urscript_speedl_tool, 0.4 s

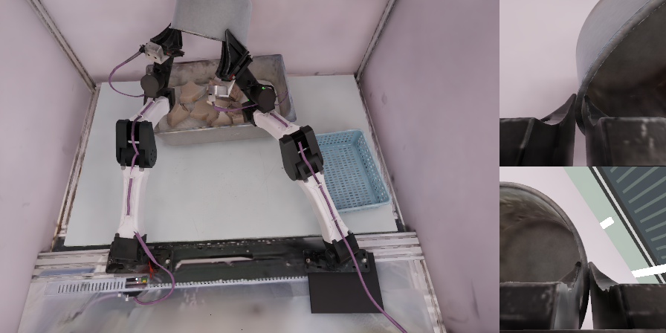R -61 544 684, -56 -81 19, 59 -55 -59, 8. L -221 596 807, 33 -80 50, 91 13 -38, 7. Camera 966, 1 89 46, 100 -1 0

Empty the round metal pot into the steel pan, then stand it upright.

speedl(in_tool([-0.075, 0.000, 0.024, 0.26, -0.50, 0.41]), a=5) # right
rq_move(255) # right
speedl(in_tool([-0.031, 0.010, 0.010, 0.03, -0.71, -0.15]), a=5) # left
rq_move(255) # left
